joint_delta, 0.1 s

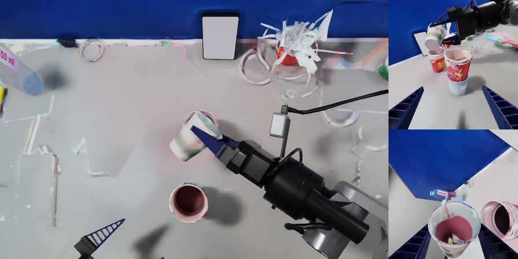R joints -18 -53 49 -113 -31 -1 -8, 372 -5 180, 61 77 -20, 10 -32 -94, 69. L joints 34 66 -47 -126 40 -32 120, 160 114 157, 71 -68 -20, -69 -72 0, 102. Camera 299 5 857, 11 1 -99, 0 -100 -1

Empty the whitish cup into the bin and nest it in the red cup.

R485537522531422493576498 L500500500500500500500501
